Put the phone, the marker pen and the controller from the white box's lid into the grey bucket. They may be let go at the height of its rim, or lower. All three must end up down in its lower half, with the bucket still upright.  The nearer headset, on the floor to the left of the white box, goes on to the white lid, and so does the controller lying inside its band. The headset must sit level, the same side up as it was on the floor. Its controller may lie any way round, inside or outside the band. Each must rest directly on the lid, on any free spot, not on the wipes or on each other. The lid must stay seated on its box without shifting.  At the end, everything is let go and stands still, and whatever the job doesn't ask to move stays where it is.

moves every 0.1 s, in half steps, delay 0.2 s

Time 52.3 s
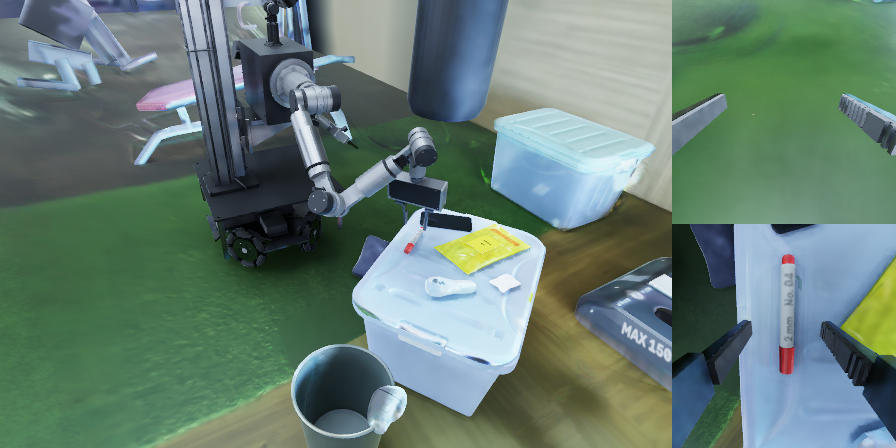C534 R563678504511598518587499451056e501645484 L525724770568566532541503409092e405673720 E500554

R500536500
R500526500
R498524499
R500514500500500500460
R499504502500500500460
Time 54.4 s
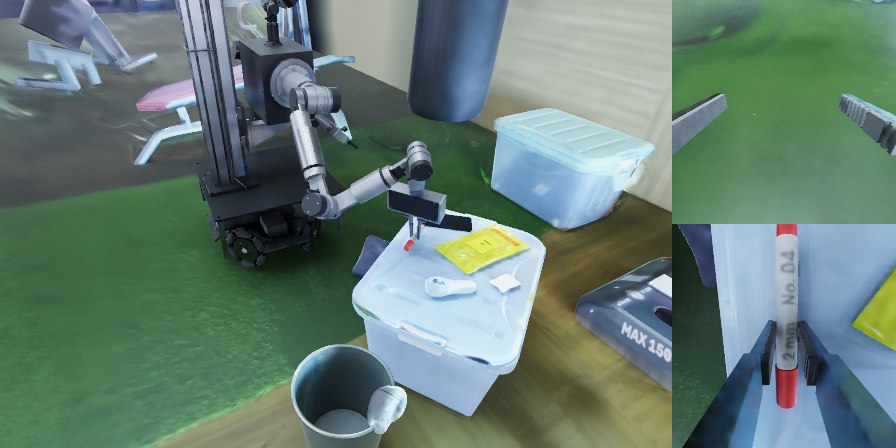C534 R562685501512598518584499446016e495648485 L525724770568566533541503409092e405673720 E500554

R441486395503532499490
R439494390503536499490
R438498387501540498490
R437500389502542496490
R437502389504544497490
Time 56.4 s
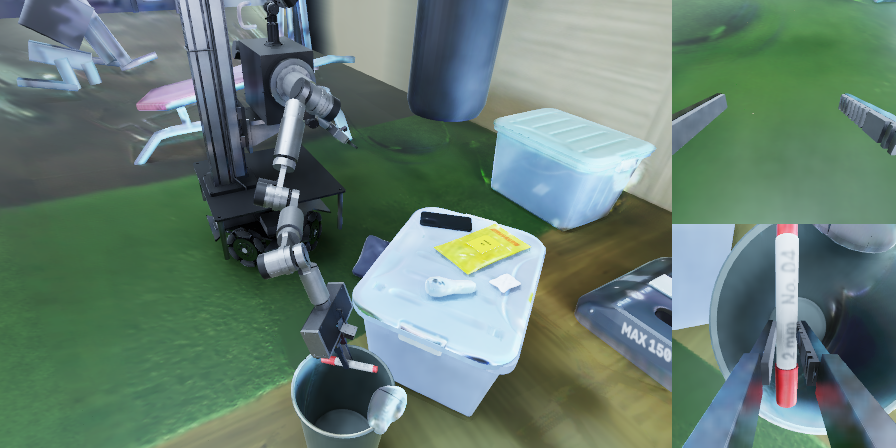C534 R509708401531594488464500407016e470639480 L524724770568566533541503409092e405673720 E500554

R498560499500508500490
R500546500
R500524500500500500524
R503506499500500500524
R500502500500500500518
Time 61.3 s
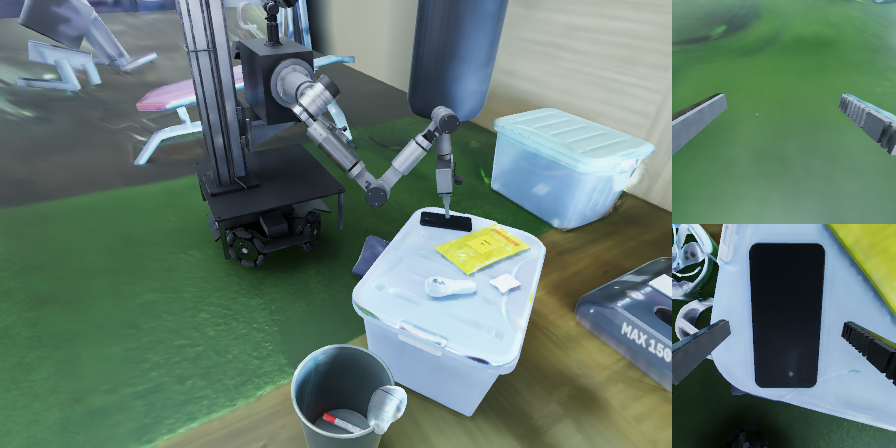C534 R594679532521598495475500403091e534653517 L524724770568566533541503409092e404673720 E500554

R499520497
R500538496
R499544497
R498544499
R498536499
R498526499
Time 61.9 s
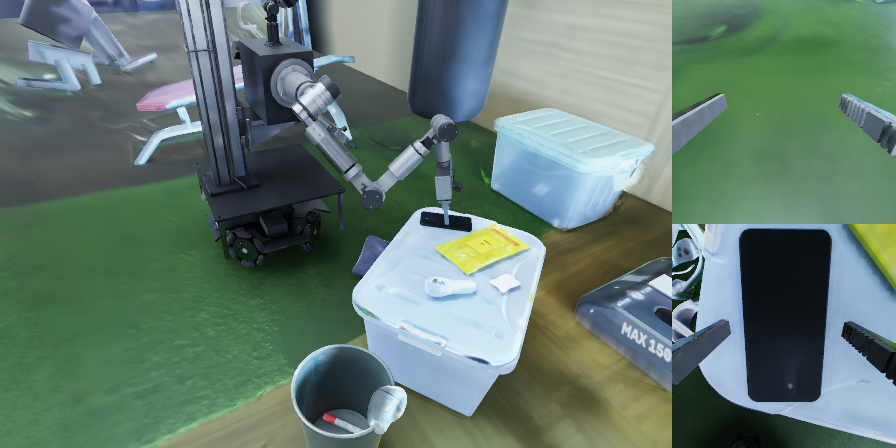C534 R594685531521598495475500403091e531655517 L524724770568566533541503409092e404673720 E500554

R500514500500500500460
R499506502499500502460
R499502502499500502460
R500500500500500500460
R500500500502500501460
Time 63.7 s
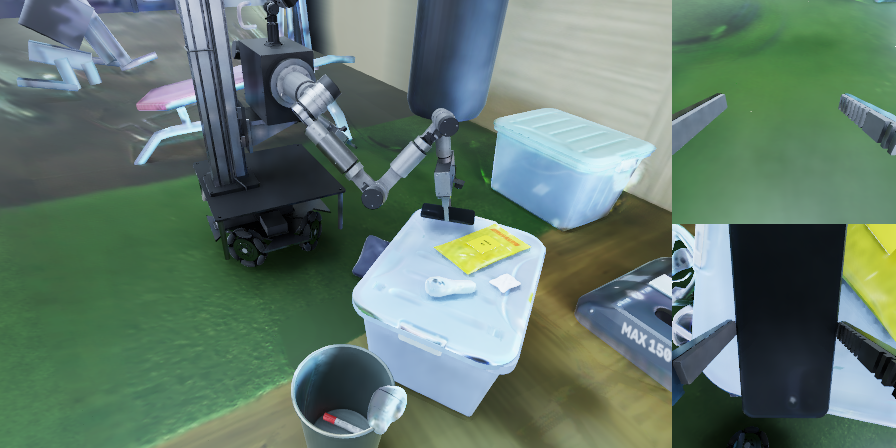C534 R592679525520598494469501405081e533652513 L524724770568566533541503409092e404673720 E500554

R463484372499524497490
R458492372497526496490
R453498374496528498490
R450500375498530499490
R445500377499532497490
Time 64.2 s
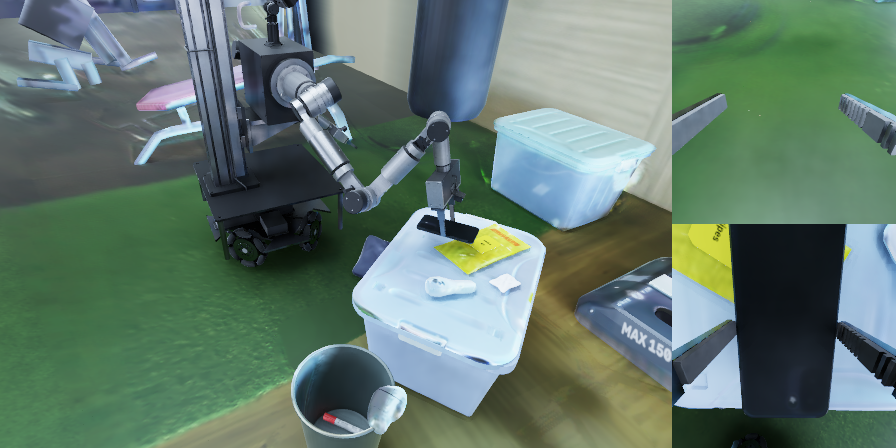C534 R584671493520597489449501414081e524647496 L524724770568566533541503409092e404673720 E500554

R442500378497532496490
R436502382496534498490
R433502385496534498490
R429502387498534499490
R424502389498536499490
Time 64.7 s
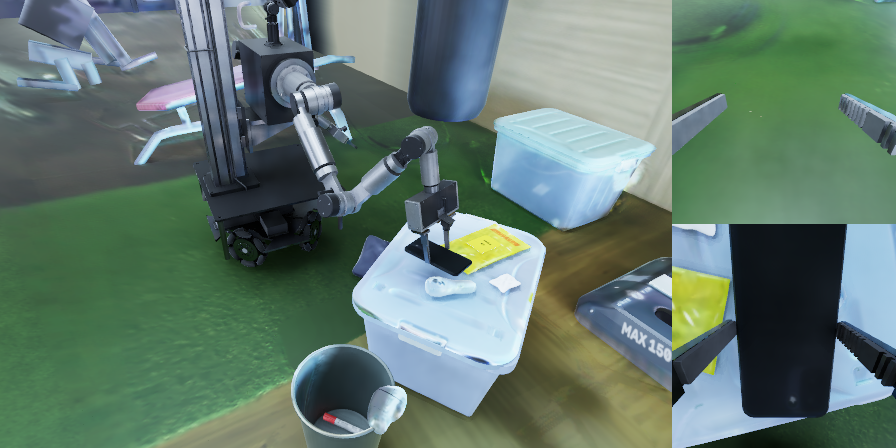C534 R568670458518596480425501434081e508645486 L524724770568566533541503409092e405673720 E500554

R420502392496536498490
R419500394496534498490
R413502398498534499490
R412504401498534499490
R407512406496532500490
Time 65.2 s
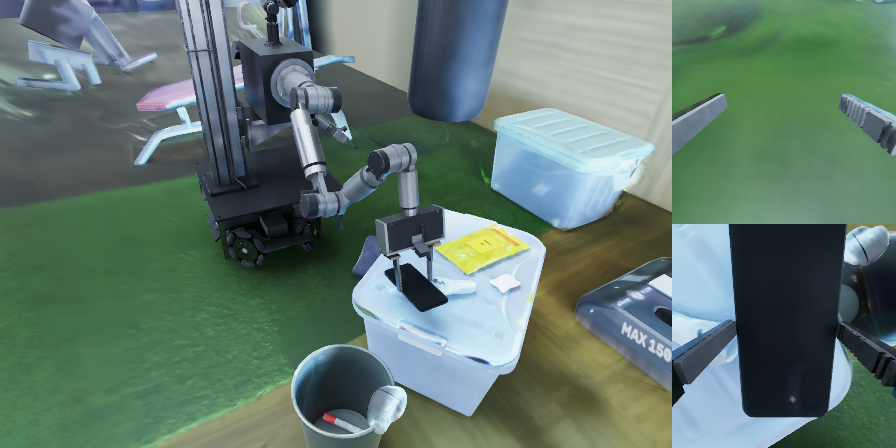C534 R547670429512596473408501462081e499643482 L524724770568566533541503409092e405673720 E500554

R406522408496530500490
R406538414497530501490
R407550421498530499490
R415570431498526499490
R422588439497524501490
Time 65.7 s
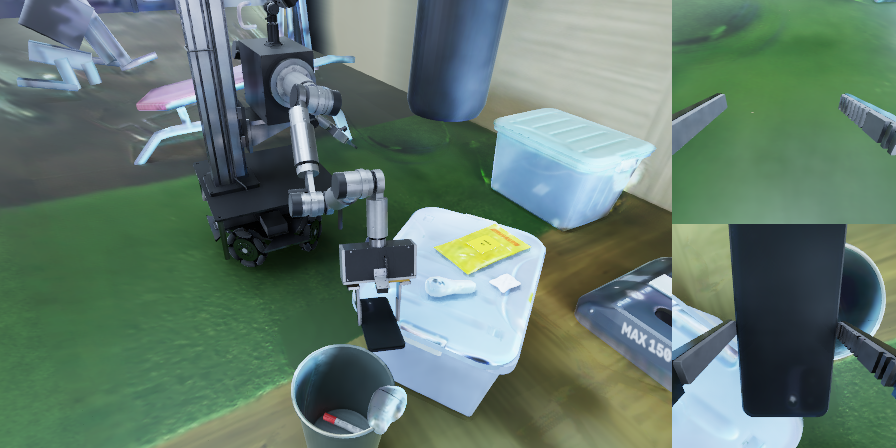C534 R523676405504595468401500490081e492641480 L524724770568566533541503409092e405673720 E500554

R441598457497522501490
R454602470498520499490
R472592480498516499490
R485580489500512500490
R494576495500510500490
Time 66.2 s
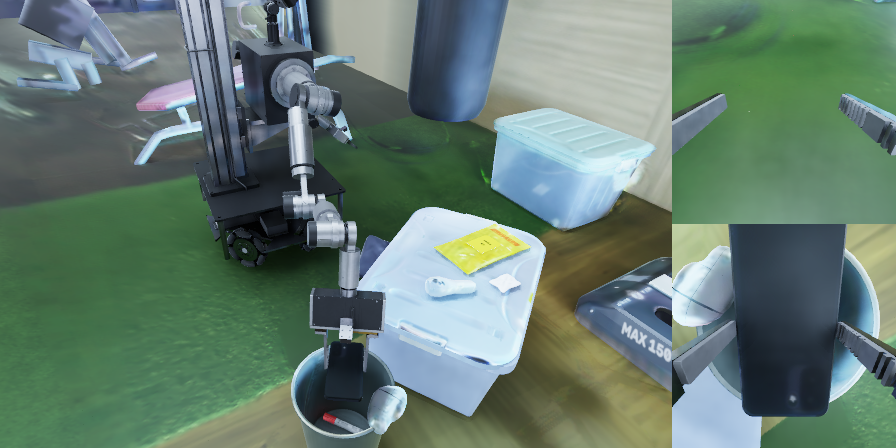C534 R506700392497594466401500510081e488645482 L524724770568566533541503409092e405673720 E500554

R495576497497510501490
R498562499
R500548500
R500524500500500500514
R500506500500500500512
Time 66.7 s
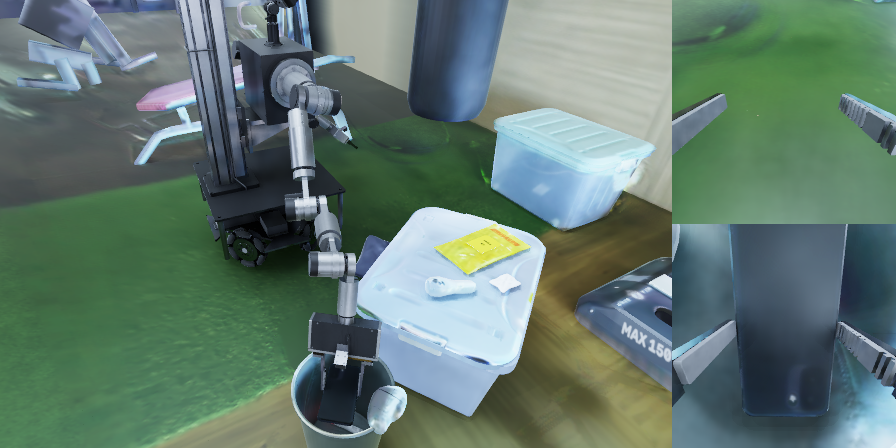C534 R504719391494594466402500518081e489648485 L524724770568566533541503409092e405673720 E500554

R501500498500500500509
hold
hold
hold
hold
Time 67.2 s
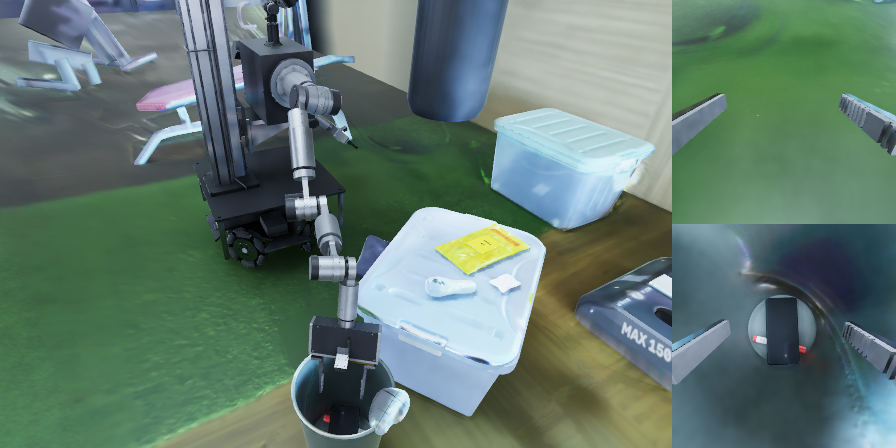C534 R505720391494594466402500518092e489648485 L524724770568566533541503409092e405673720 E500554

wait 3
R500482500
R500464500
R501442498500496500500
R500426500501494498500
R506402505503480499500
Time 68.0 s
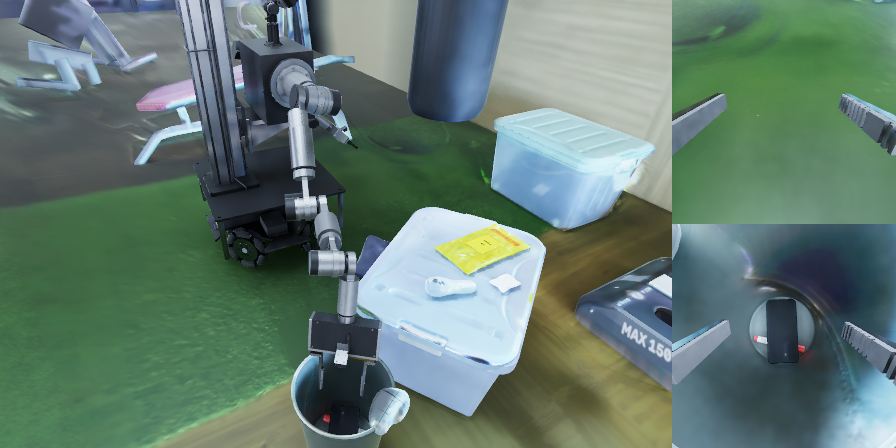C534 R504715391494594466402500518092e488647484 L524724770568566533541503409092e405673720 E500554

R514384509502466501500
R530378521502456501500
R545382532504448500500
R566400548504442500500
R580416559504438502500
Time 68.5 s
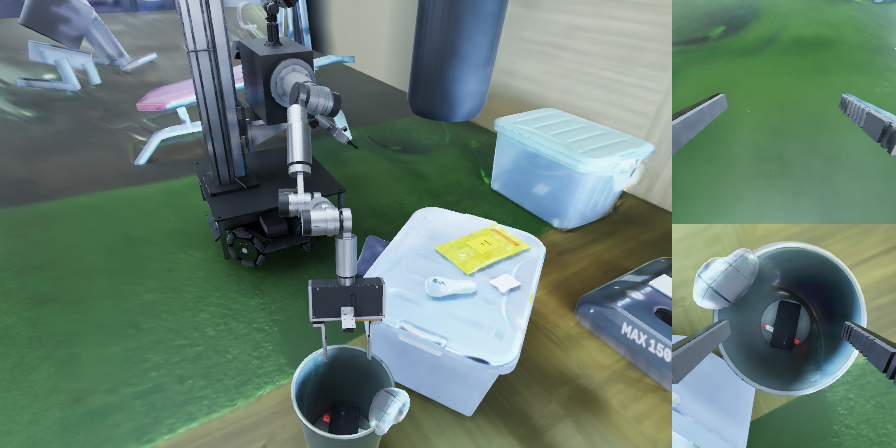C534 R509687394503595468401500489092e485641479 L524724770568566533541503409092e405673720 E500554

R592444572505432503500
R602464576505430503500
R606482580505432503500
R608492581503432503500
R608498581503432503500
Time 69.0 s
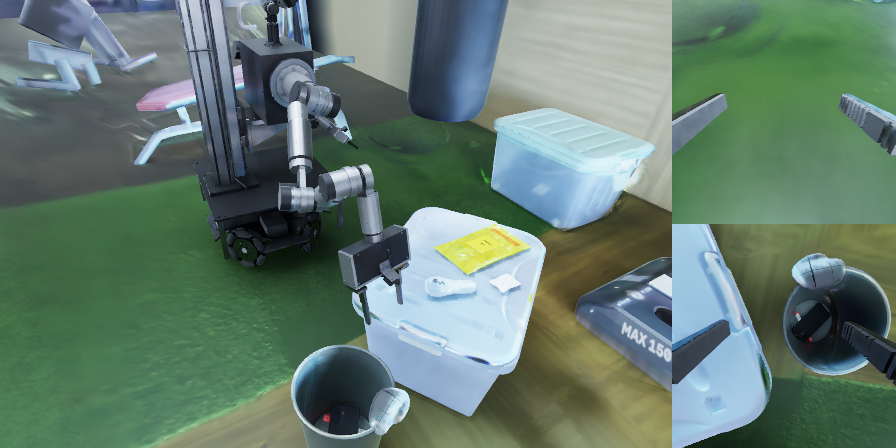C534 R532670412518596479425500434092e487635475 L525724770568566532541503409092e405673720 E500554

R607500583503434503500
R605500582503440503500
R606500580500444504500
R600498575500454504500
R592498569501462503500
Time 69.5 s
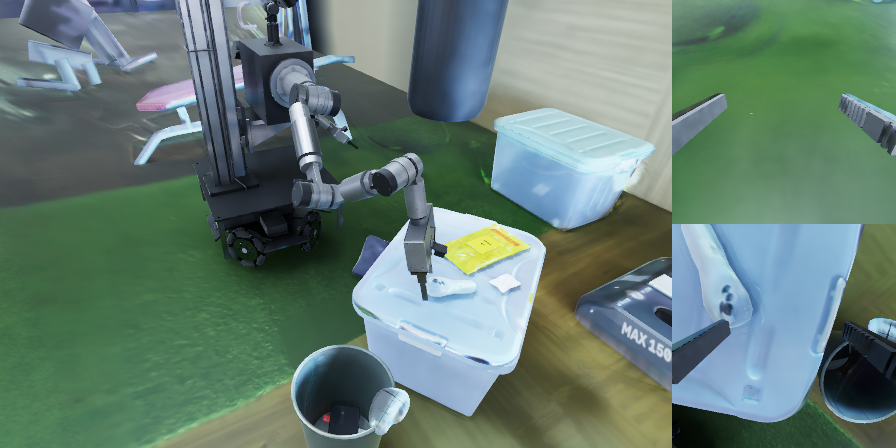C534 R560670433522597494475500403092e497632474 L525724770568566532541503409092e405673720 E500554

R566498548500474500500
R543498531500486500500
R522498515
R507498503
hold
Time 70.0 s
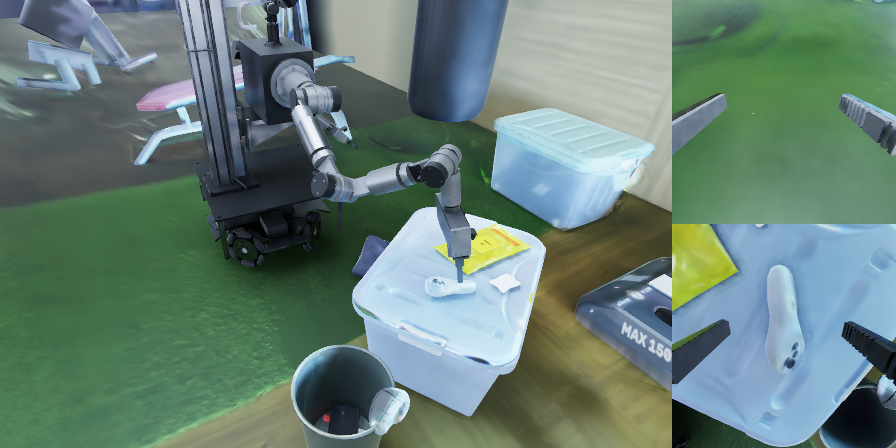C534 R578670447520598500501500400092e507627473 L524724770568566533541503409092e405673720 E500554

hold
hold
R498520499500502500500
R496538498500506500500
R498558499
R500572500
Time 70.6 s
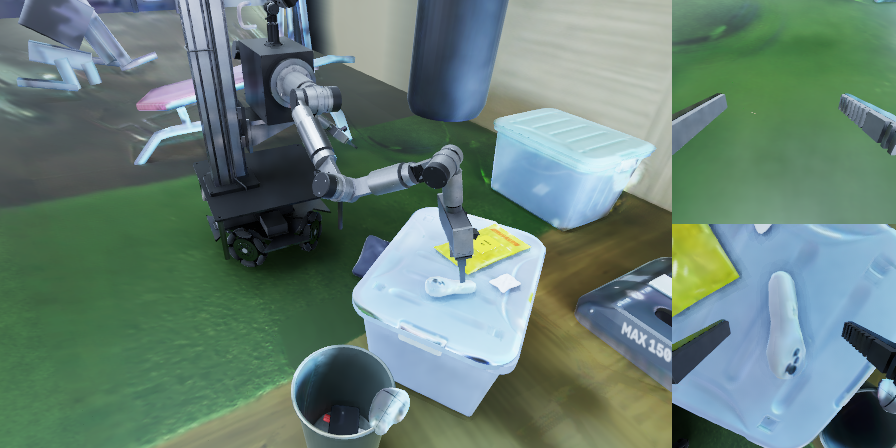C534 R579672448521598500500500400092e507628474 L524724770568566533541503409092e405673720 E500554

R497564501
R497552501
R500536500
R500526500
R500514500500500500460
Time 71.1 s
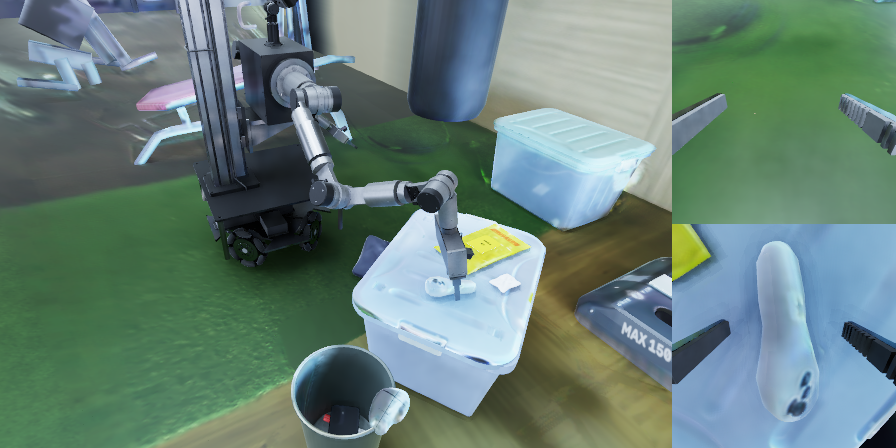C534 R579687447521598500499500400092e505635477 L524724770568566533541503409092e405673720 E500554

R500504500500500500460
R500502500500500500460
R500502500500500500460
R500500500500500500460
R500500500500500500460
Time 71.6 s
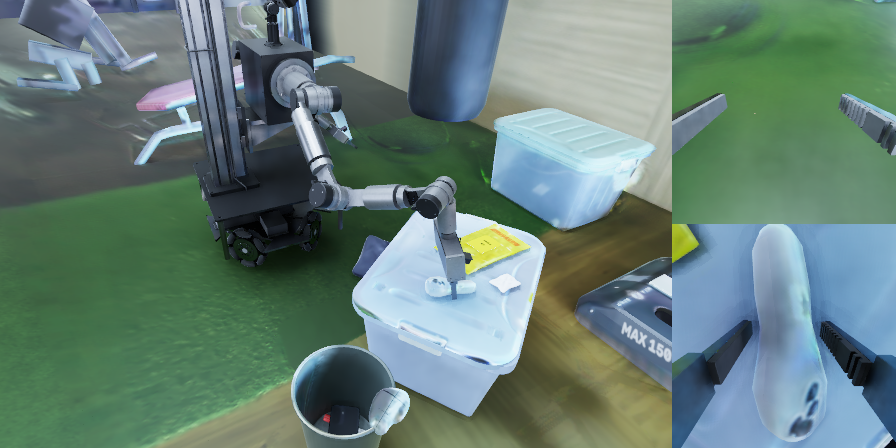C534 R579689447521598500498500400052e505636478 L524724770568566533541503409092e405673720 E500554

R500502500500500500460
R500502500500500500460
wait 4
R496486498500502500490
R494472495500504500490
R476466480499508497490
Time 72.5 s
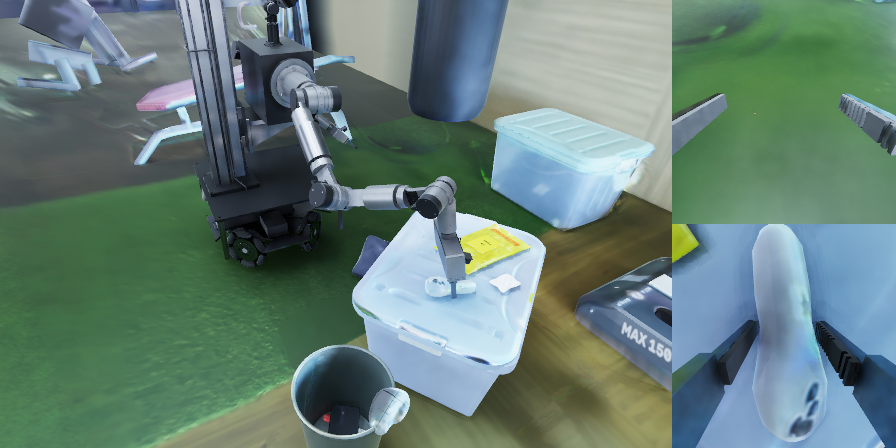C534 R579689447521598500498500400047e505636478 L524724770568566533541503409092e405673720 E500554

R458468467499512497490
R429474444501520498490
R408478428501528498490
R397488423499536497490
R394494419497538496490
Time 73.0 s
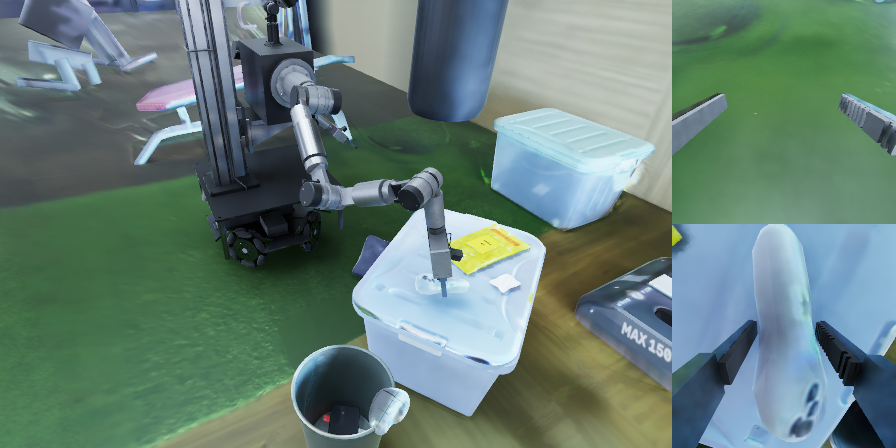C534 R568681438523597497486500401047e498635476 L524724770568566533541503409092e404673720 E500554

R392500419497542496490
R392502419497544496490
R394510419498546495490
R394518419498546495490
R397534423497546496490
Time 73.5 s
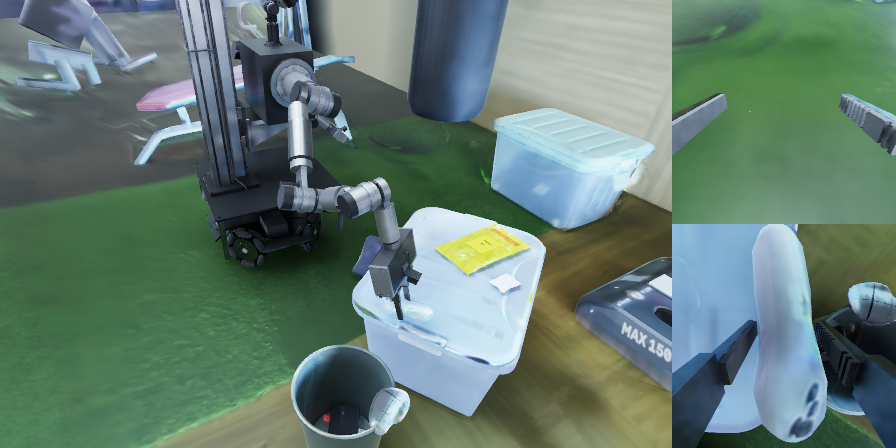C534 R540679417523596487451500413047e485637477 L524724770568566533541503409092e405673720 E500554

R401546425497546496490
R410568433497544496490
R418584439496542498490
R437596455496536498490
R456600466496530498490
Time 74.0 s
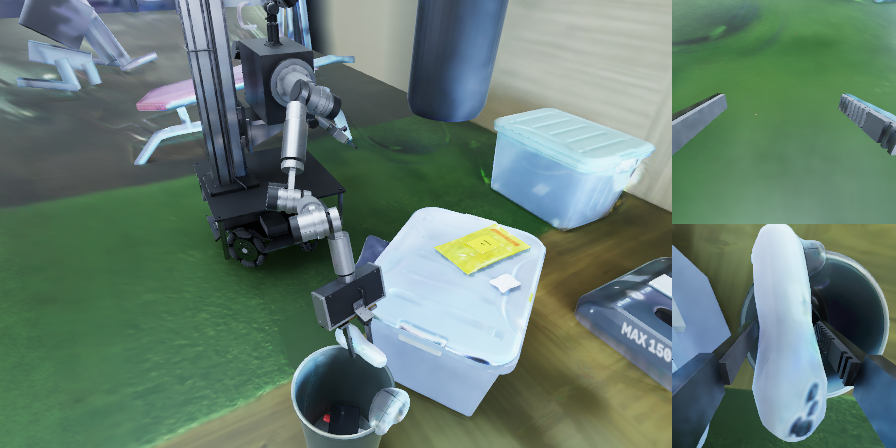C534 R514692397518595475419500441047e478640479 L524724770568566533541503409092e405673720 E500554

R474592479496524498490
R485580489498518499490
R492576494498514499490
R495576497498514499490
R498562499500508500490
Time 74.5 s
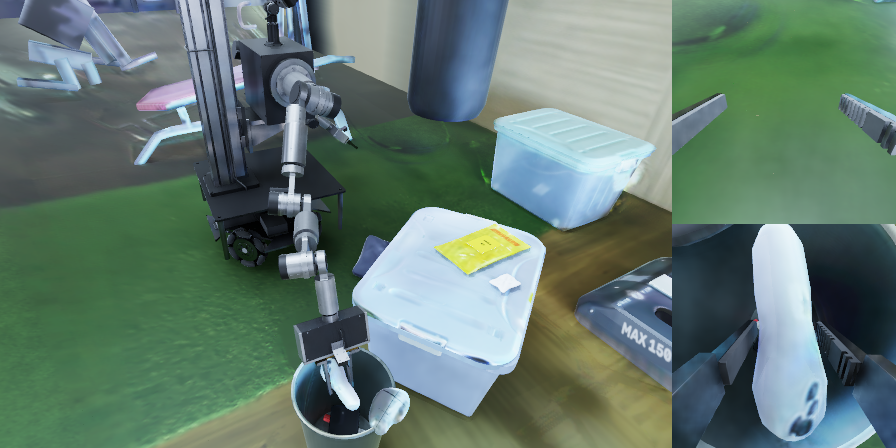C534 R504715390513594468408500462047e478645483 L524724770568566533541503409092e405673720 E500554

R502548501
R503522499500500500528
R500506500500500500528
R501500498499500497523
R500500500500500500510
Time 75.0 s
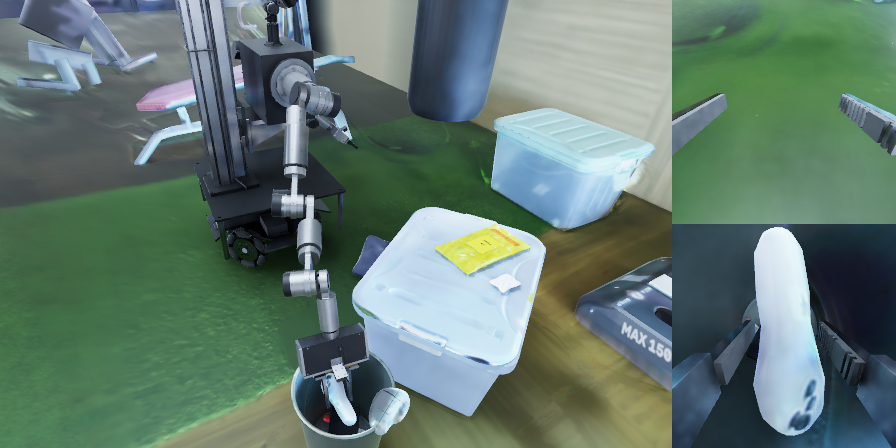C534 R504728390511594468406499466051e480646484 L524724770568566533541503409092e405673720 E500554

hold
hold
hold
hold
hold
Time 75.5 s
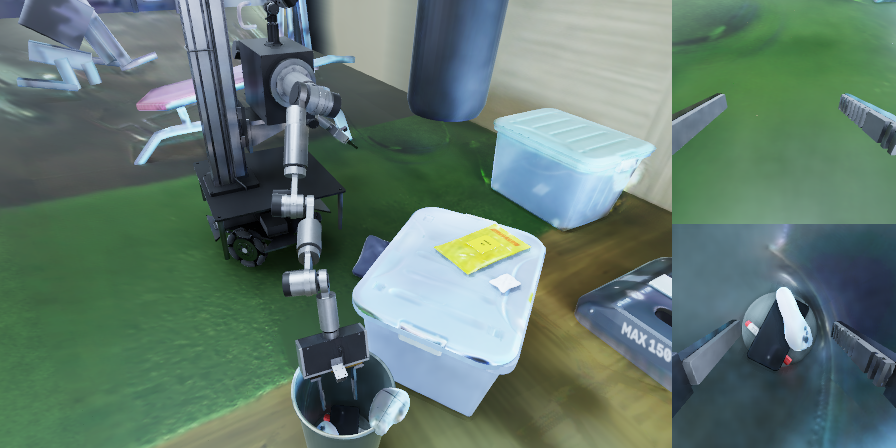C534 R504727390511594467406500466074e480646484 L524724770568566533541503409092e405673720 E500554

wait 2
R500484500
R500466500
R502444501498498499500
R502430501
R508408511495498497500
R515390520492496498500
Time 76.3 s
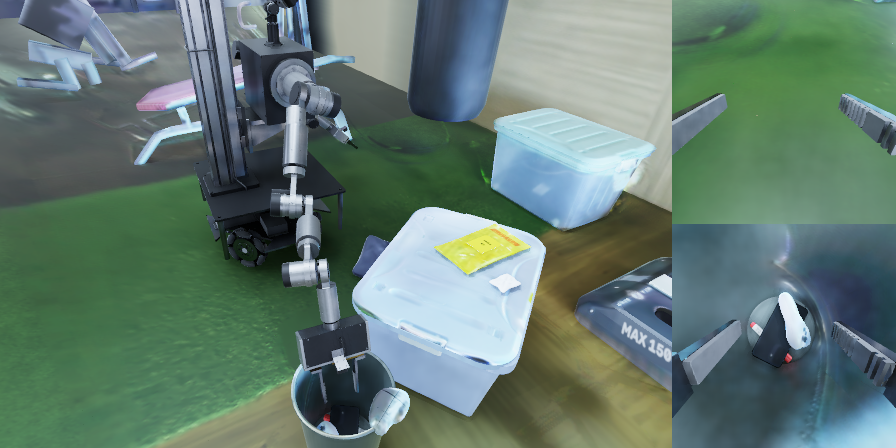C534 R505720390512594467406500466074e479646484 L524724770568566533541503409092e405673720 E500554

R530392540490494498500
R541396554486494496500
R553418575491494496500
R561436588495494497500
R566460599499492497500
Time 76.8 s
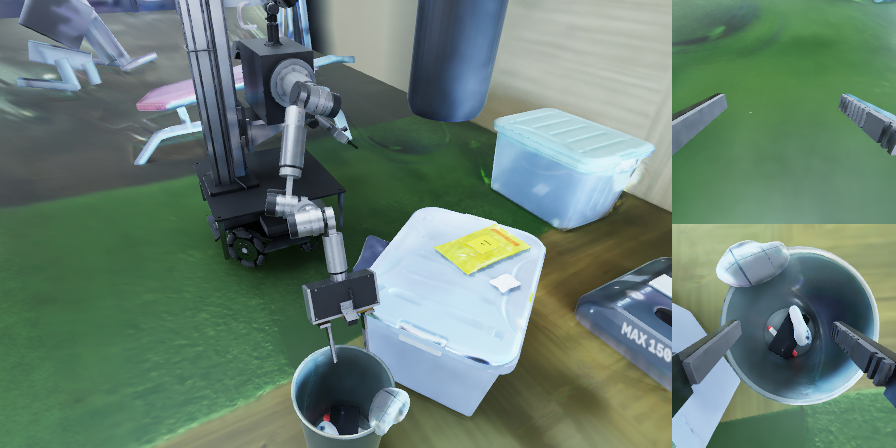C534 R512690399516590459407499462074e475650489 L525724770568566533541503409092e405673720 E500554

R568476604502492496500
R569490609502490496500
R568496611501490498500
R564502614502490496500
R563502615502490496500
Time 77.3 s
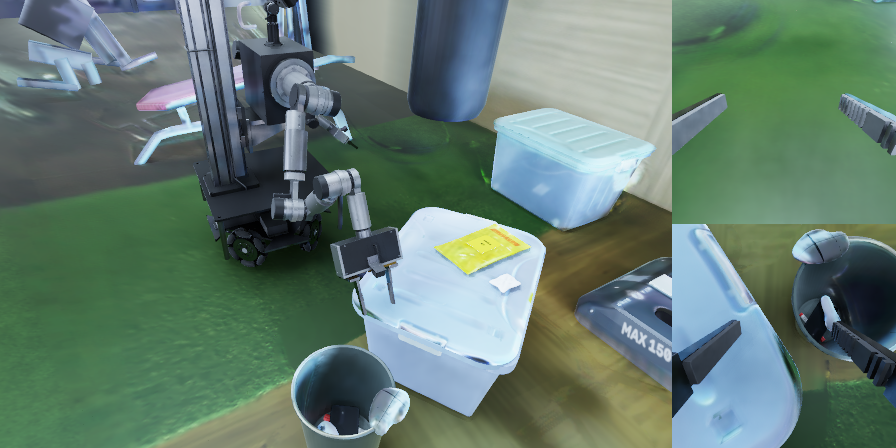C534 R529682426521589460410502455074e478657497 L525724770568566533541503409092e405673720 E500554

R561502616503490497500
R558500617503488497500
R554502617503488497518
R553502619503490497518
R550502620504490495509
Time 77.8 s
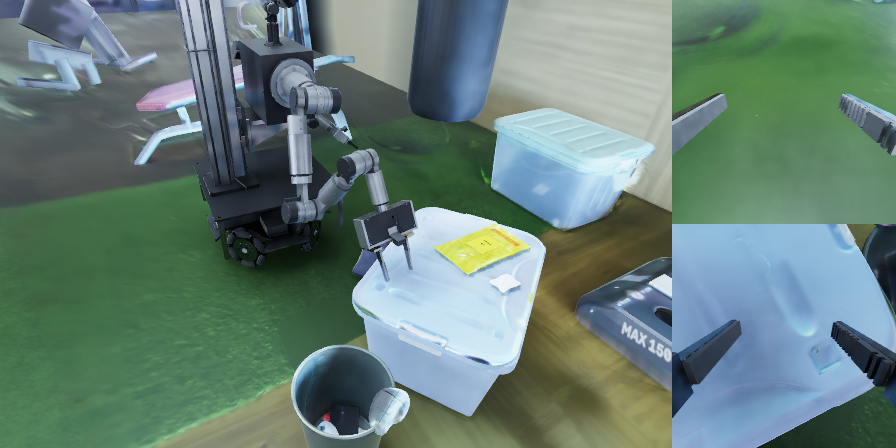C534 R545682457528589465415505447078e484664507 L525724770568566533541503409092e405673720 E500554

R549500622503488495500
R545500622503488497500
R542500623503488497500
R539500624504488495500
R537500625506490496500
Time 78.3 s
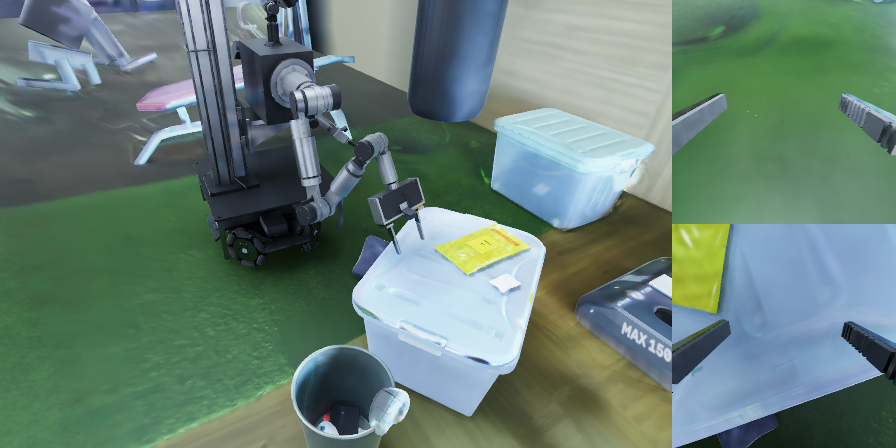C534 R558682489534590471421510439091e492668518 L525724770568566533541503409092e405673720 E500554

R536500627505490498500
R533500628505490498500
R529500628507490499500
R526500629507490499500e534502560
R524500628505490498500
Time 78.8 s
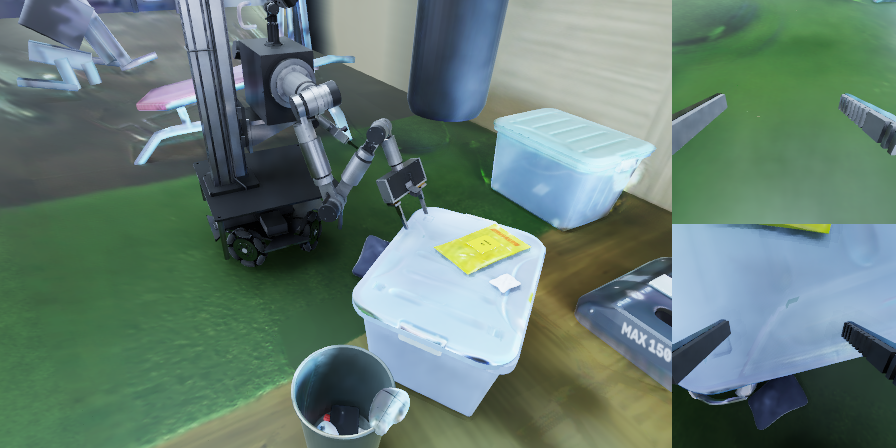C534 R567682523538590479427515433091e502670532 L525724770568566533541503409092e405673720 E500554

R522500629506492501500
R519502630505494504500
R517506631504494506500
R512536618502494505500
R509566604502496505500
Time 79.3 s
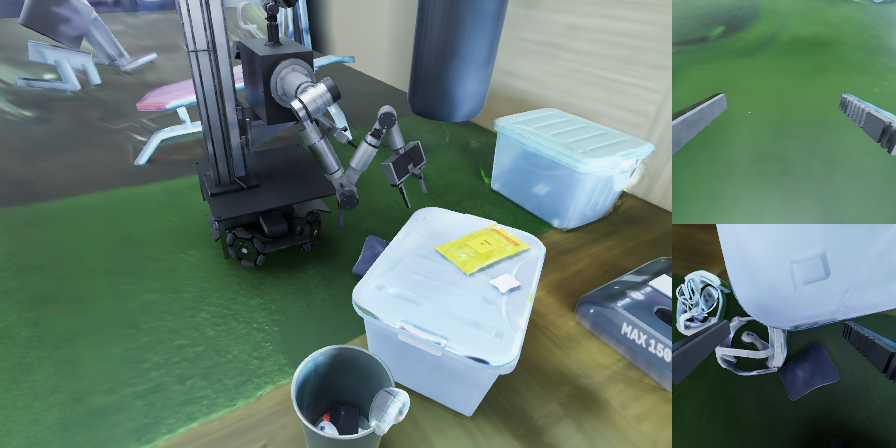C534 R573683557537592486432517429091e509670550 L525724770568566533541503409092e405673720 E500554

R503602561501498507500
R502622525499498506500
R503632504497500505500
R504632495497500505500
R503630495
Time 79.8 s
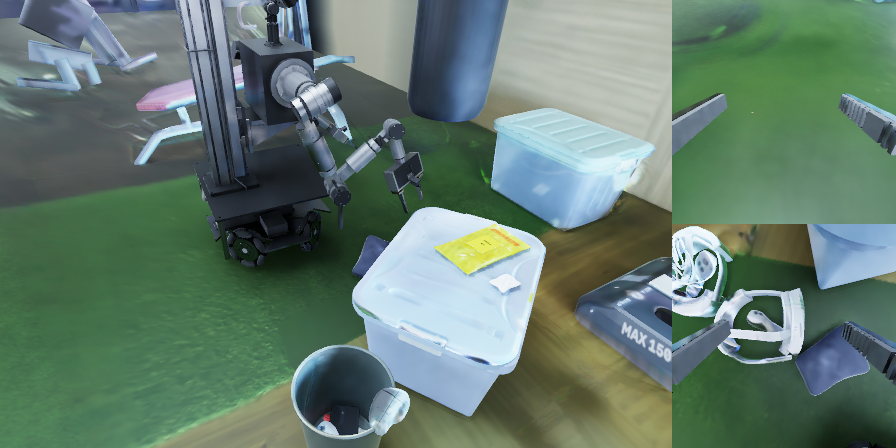C534 R576706575534593488433515428091e499671558 L524724770568566533541503409092e405673720 E500554

R500630496498500504500
R499620497e478502496
R501610498
R498578499
R498552499
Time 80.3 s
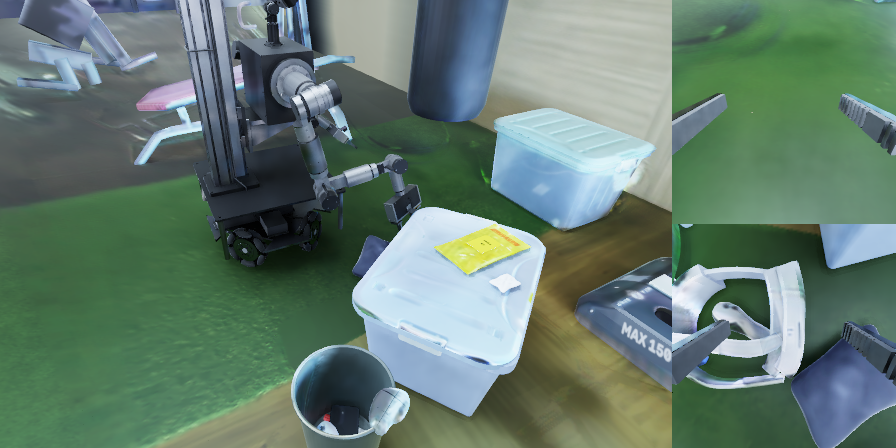C534 R576739574531594487432512428091e491672553 L524724770568566533541503409092e405673720 E500554

R500524500
R500506500
hold
hold
hold
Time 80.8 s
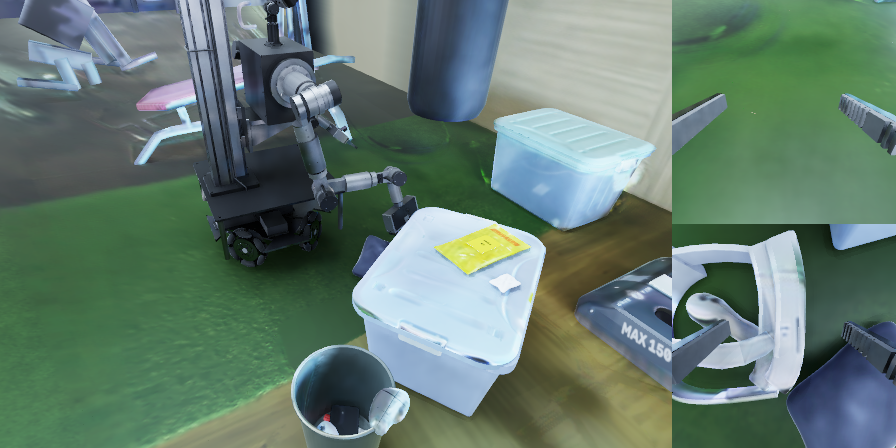C534 R575748574530594487432511428091e490673553 L524724770568566533541503409092e405673720 E500554

R507516494500504500500
R512532488
R518552484500504500500
R523566484
R520558490
R516546494
R511532494
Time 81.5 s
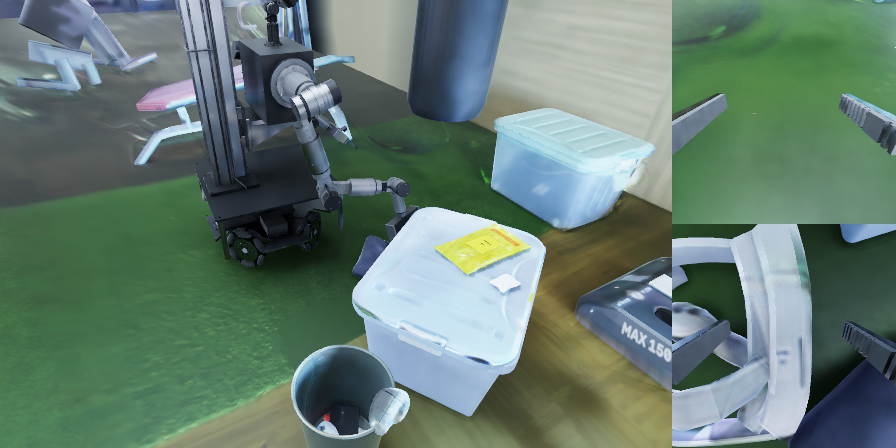C534 R579760571530594486430511429091e494672552 L524724770568566533541503409092e405673720 E500554

R509524495
R505512498500500500460
R502502501500500500460
R500500500500500500460
R500502500500500500460
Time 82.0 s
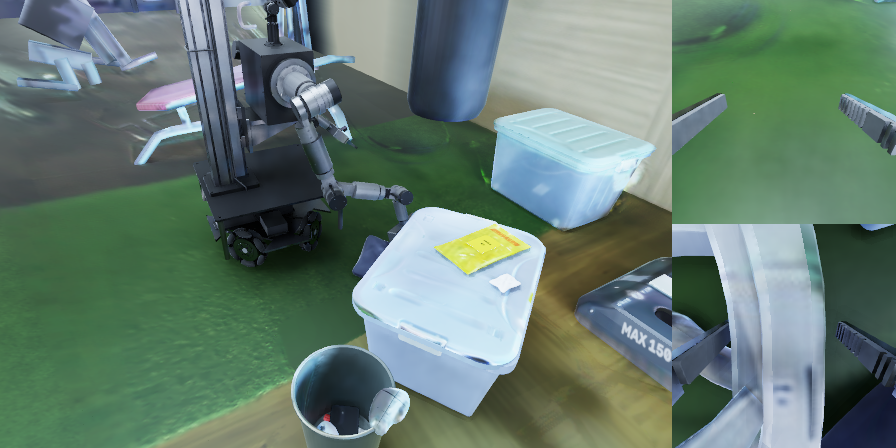C534 R582766570530594486430511430075e498672552 L524724770568566533541503409092e405673720 E500554

R500500500500500500460
R500500500500500500460
R500502500500500500460
R500502500500500500460
hold
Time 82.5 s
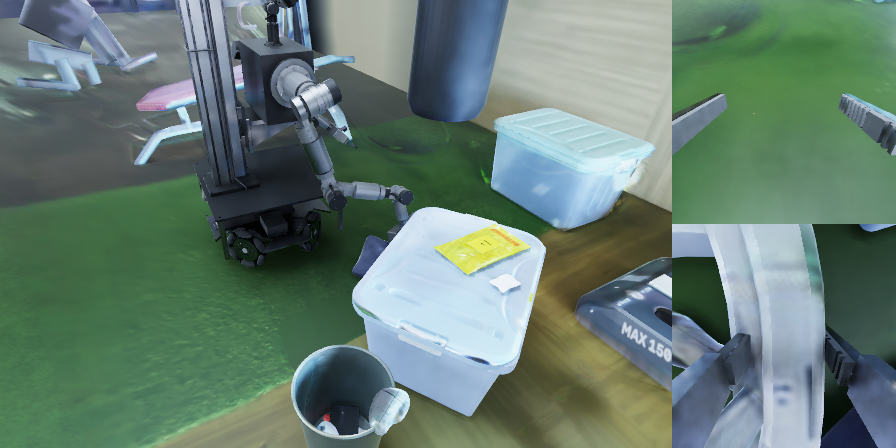C534 R582766570530594486430511429043e498672552 L524724770568566533541503409092e405673720 E500554

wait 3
R500484500
R500470500
R500450513
R500434524
R499414548
R497400567502500496490
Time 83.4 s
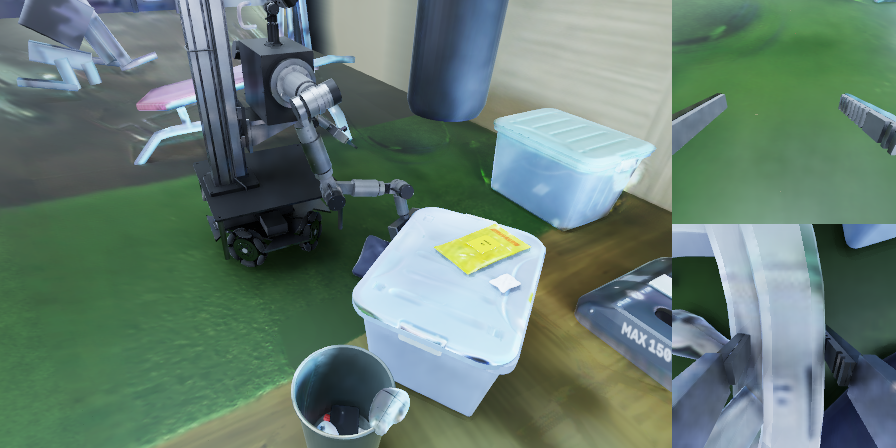C534 R581759571529595485430510429043e496672553 L524724770568566533541503409092e405673720 E500554

R498386561504498491490
R499378546506498492490
R501372522507498490490
R503368508506498487490
R500370500506496487490
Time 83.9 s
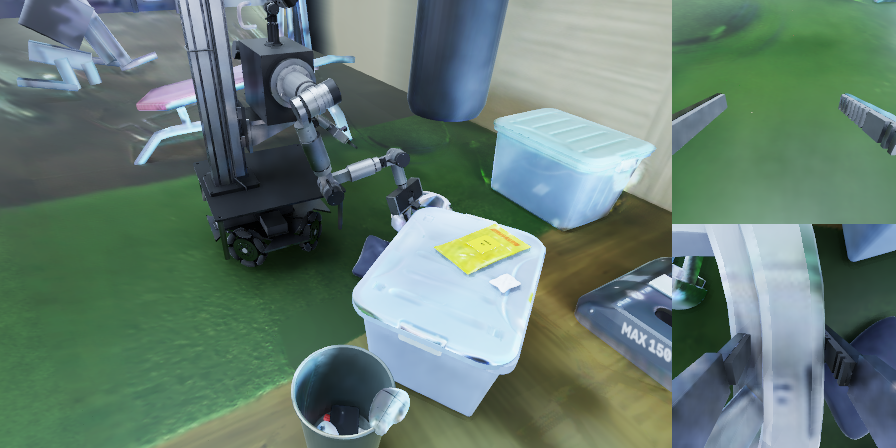C534 R580733584533594488432514428043e494671560 L524724770568566533541503409092e405673720 E500554

R502368501506496487490
R501368494506496487490
R500368487504496486490
R494374466503496488490
R489380448502498490490
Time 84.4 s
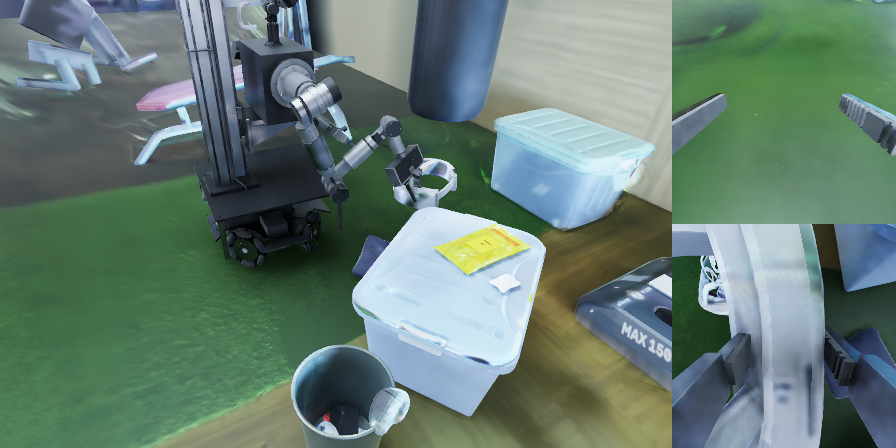C534 R580695584544589494438526426043e500670563 L524724770568566533541503409092e405673720 E500554

R494400422497500492490e572482492
R504418402494500493490e577480477
R518444387495504496490
R528460378493504497490
R526478369492504498490
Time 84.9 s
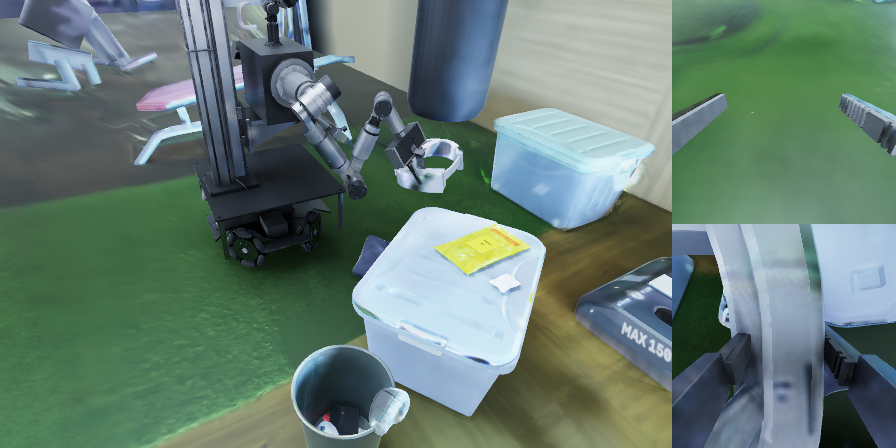C534 R580669565550586494443528423043e516666560 L524724770568566533541503409092e405673720 E500554

R521488366492502498490
R514496367492502498490
R507498366492504498490
R499500365491504500490
R492500366491504500490
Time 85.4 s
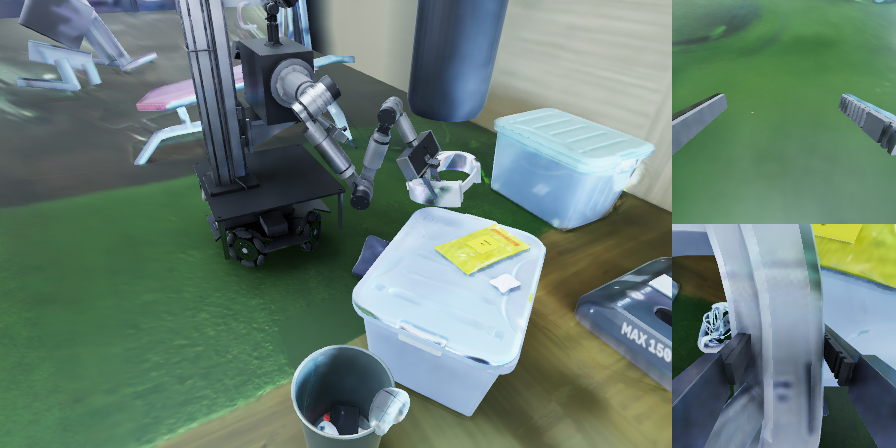C534 R585665531551585487443522421043e524664540 L524724770568566533541503409092e405673720 E500554

R483500366493504501490
R476500367493504501490
R466500369492504503490
R460500373494504504490
R452498376494504504490
